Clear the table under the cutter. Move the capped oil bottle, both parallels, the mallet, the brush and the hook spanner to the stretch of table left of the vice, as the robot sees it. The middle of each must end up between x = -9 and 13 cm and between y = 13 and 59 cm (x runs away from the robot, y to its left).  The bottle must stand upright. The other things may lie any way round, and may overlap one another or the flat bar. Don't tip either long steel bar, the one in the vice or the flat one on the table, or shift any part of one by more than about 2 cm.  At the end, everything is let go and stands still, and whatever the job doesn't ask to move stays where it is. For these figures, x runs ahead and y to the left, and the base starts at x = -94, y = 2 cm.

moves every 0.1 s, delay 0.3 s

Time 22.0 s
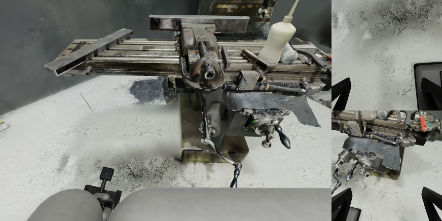C546 R654543303483557580598499522089e595496206 L437683305484587547597523491089e453602209

B518506499
B518506499
B518506499
B519507499
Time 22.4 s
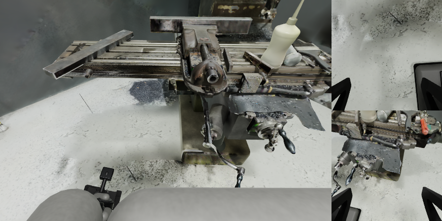C546 R656541303484557580598499521089e596494206 L439682307484587547597523490089e454600211

B519507499
B519507499
B519506499
B518506499
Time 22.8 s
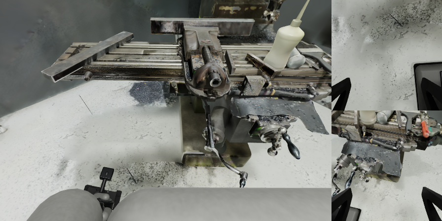C546 R654542303483557580598499521089e595495206 L437683305484587547597523491089e453601209

B518506498
B518506498
B518507499
B519507499
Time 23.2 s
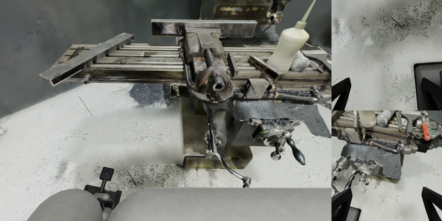C547 R659546300484557580598499521089e599499204 L442687304484587547597523490089e456605208

B519507499
B519506499
B519506499
B518506499
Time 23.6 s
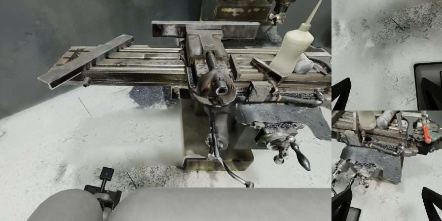C546 R653541303484557580598499521089e593494207 L436682307484587547597523490089e451600212

B518506499
B518507499
B518507499
B518507499
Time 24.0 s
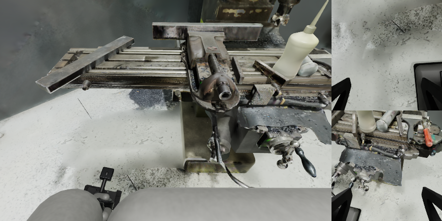C546 R654543302484557581598499520089e593496206 L437684307484587547597523490089e451602212

B519506499
B519506499
B519506499
B519506499
